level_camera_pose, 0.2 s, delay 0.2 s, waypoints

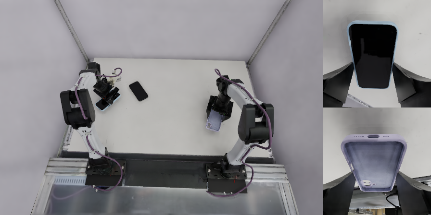R 296 877 435, 0 100 -2, 93 -1 -36, 75. L -322 888 568, 23 94 23, 76 -3 -65, 75. Camera 949, 0 87 49, 100 0 0
R574719359500600498593499464075 L419722392523594523576497435075

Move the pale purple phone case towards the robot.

R565718359504600499600496504061 L422714412511590541596501473054
